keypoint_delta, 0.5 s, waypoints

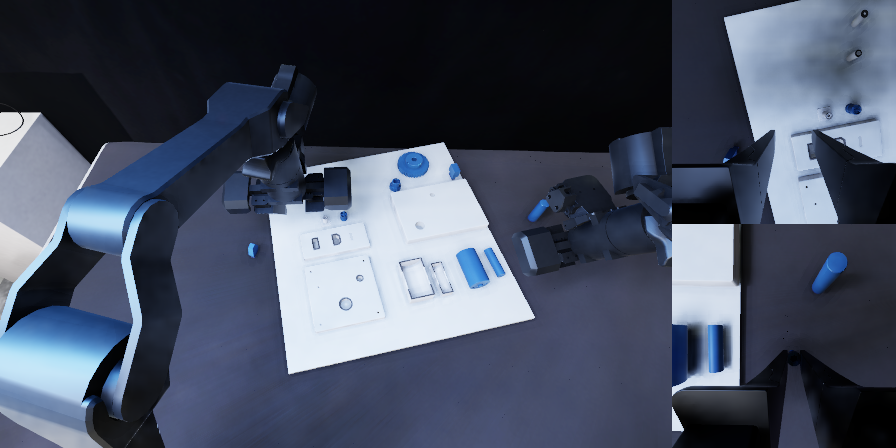R 323 497 254, -7 94 34, 98 0 21, 9. L -86 468 320, 1 98 19, 100 -1 1, 33. Camera 538, -3 85 53, 100 4 0

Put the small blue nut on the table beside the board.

R500500500507500501493500499 L584511518489500509499500496
